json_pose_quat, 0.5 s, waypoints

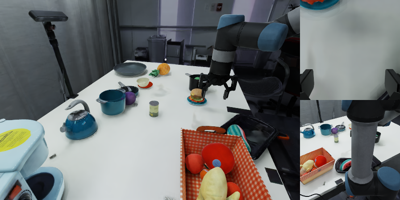R 422 -103 103, -1 0 -100, -99 -13 1, 77. Camera 503 538 425, 26 -82 -50, -95 -30 0
{"arm": {"position": [0.422, -0.103, 0.103], "rotation": [0.003, 0.751, -0.660, -0.002], "gripper": 0.077}}

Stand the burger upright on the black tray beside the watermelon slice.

{"arm": {"position": [0.489, -0.216, 0.105], "rotation": [0.004, 0.751, -0.661, -0.001], "gripper": 0.085}}
